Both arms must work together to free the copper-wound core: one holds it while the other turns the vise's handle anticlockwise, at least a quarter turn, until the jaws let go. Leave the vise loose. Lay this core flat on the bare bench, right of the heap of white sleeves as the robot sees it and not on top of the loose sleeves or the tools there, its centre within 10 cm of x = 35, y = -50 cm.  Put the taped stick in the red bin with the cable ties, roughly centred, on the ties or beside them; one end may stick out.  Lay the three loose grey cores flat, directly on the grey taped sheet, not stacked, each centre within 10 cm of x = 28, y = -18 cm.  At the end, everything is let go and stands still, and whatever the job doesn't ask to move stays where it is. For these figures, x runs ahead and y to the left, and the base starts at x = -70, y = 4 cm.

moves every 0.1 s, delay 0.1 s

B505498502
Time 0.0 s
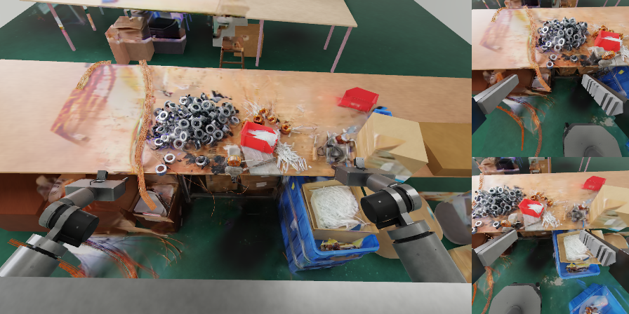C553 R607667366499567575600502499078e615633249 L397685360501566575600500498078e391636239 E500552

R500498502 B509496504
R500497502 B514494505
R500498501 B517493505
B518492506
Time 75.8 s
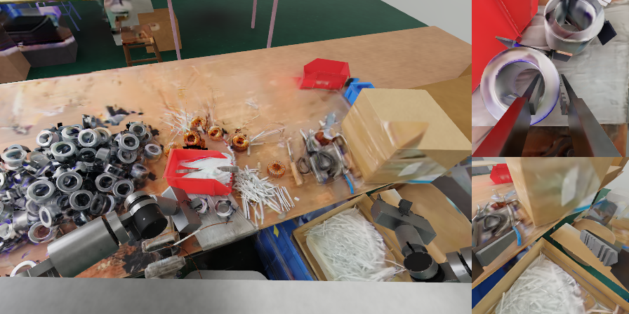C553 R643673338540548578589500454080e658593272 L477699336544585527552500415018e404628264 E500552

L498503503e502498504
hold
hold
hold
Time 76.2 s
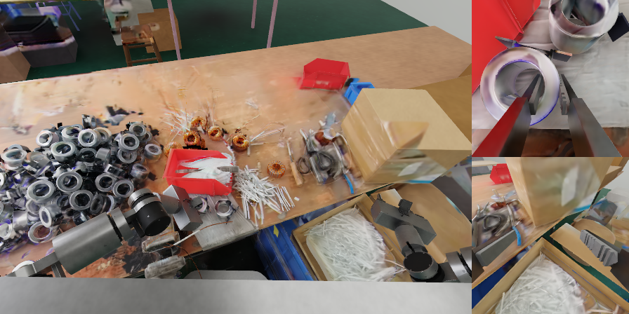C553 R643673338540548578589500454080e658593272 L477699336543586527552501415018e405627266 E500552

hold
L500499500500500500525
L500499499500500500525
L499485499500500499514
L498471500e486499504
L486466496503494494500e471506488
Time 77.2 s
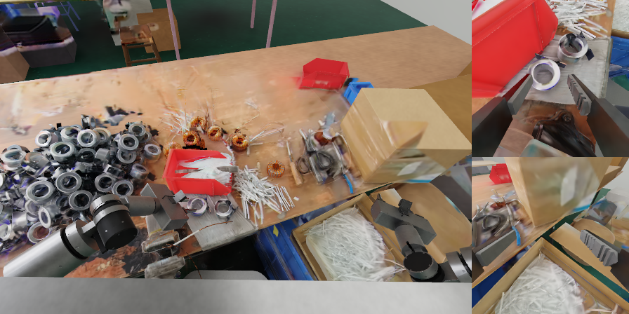C553 R643673338540548578589500454080e658593272 L466678333552574541565497424042e388631251 E500552

L465472488505489489500
L465472489505489489500
L465471489505489489500
L469475490504491491500
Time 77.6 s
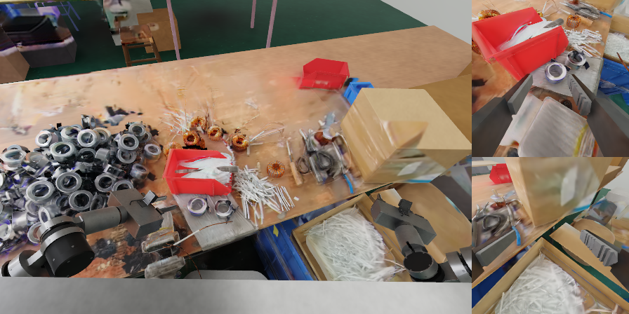C553 R643673338540548578589500454080e658593272 L451664329556561556576490435042e378631233 E500552

L473479491504492492500
L486489494502495495500
L497499498
hold
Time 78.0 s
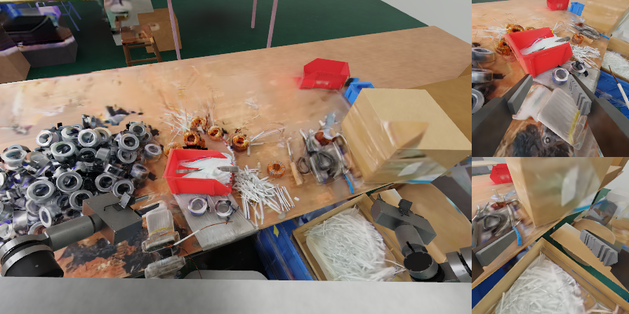C553 R643673338540548578589500454080e658593272 L444659327556554563579487441042e374629223 E500552

hold
L491505498498498501500e499499495
L465520491494492502500e495494480
L433539480490485503500e489487462
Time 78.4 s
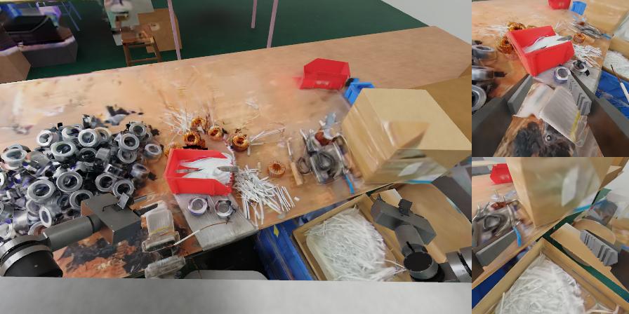C553 R643673337540548578589500454080e658593272 L438662326552557563583485446042e372627218 E500552

L406551466486479505500e485479450
L387554449484476507500e484471444
L378548435484477510500e484464444
L380535427485478512500e486460450
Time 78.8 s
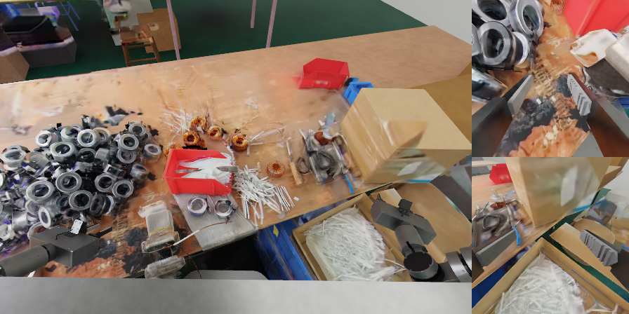C553 R643673338540548578589500454080e658593272 L390684306523575562597487480042e367617198 E500552

L393521429487481512500e488460458
L417509441490487510500e490467470
L452502464494493506500e494479483
L482501486498497502500e498492494
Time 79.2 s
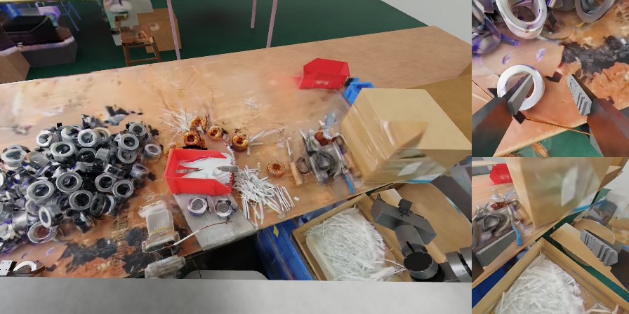C553 R643673338540548578589500454080e658593272 L354689283499585553600500502042e363604184 E500552

L497500497
hold
hold
hold
